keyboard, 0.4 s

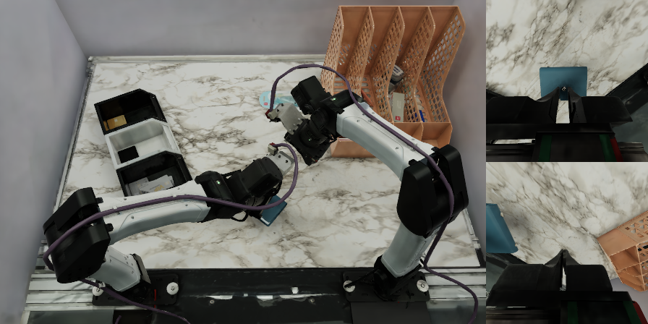R 166 841 477, -22 96 17, 59 0 81, 3. L 39 844 363, 41 77 49, 76 0 -64, 19. Camera 955, 0 87 49, 100 0 0

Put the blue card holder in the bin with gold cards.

L> a17 r31 s12 q6 x19
